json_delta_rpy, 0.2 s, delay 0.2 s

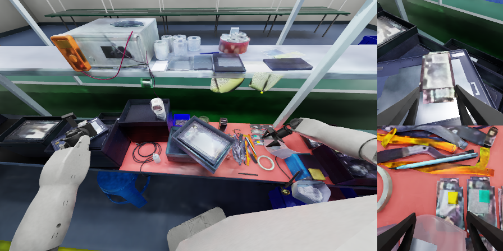R 395 -631 36, 13 55 -82, 94 -33 -7, 71. L 734 432 279, 81 30 -50, 32 -95 -6, 51. Base. Head -18 50. Camera 170 39 788, 59 -21 -78, -36 -93 -1

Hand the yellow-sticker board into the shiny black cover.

{"right": {"position": {"x": 0.7, "y": -0.5, "z": -3.0}, "rotation": {"roll": -0.2, "pitch": 0.0, "yaw": -0.1}, "grip": 0.80}, "left": {"position": {"x": 1.1, "y": 2.4, "z": -2.1}, "rotation": {"roll": 0.5, "pitch": -0.3, "yaw": 0.2}, "grip": 0.42}}
